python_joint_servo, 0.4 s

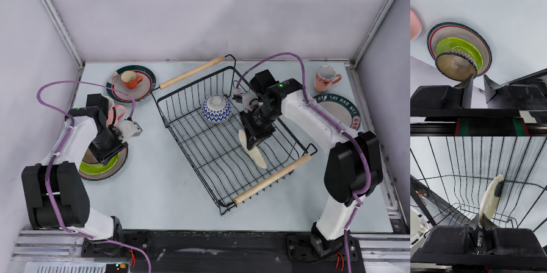R joints 27 102 87 -63 -20 -3, 282 -101 132, 3 39 -92, 53 -79 -32, 6. L joints 5 86 61 -58 -2 56, 254 363 89, 13 3 -99, -76 -64 -12, 26. Camera -176 13 958, 51 3 -86, 2 -100 -2
right.servo_j([0.465, 1.786, 1.519, -1.098, -0.351, -0.051])
right.gripper.move(0.006)
left.servo_j([0.088, 1.496, 1.059, -1.015, -0.035, 0.971])
left.gripper.move(0.026)

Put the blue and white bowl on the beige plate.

right.servo_j([0.394, 1.809, 1.591, -1.216, -0.491, -0.119])
right.gripper.move(0.000)
left.servo_j([-0.150, 1.554, 1.474, -1.209, 0.017, 0.535])
left.gripper.move(0.036)
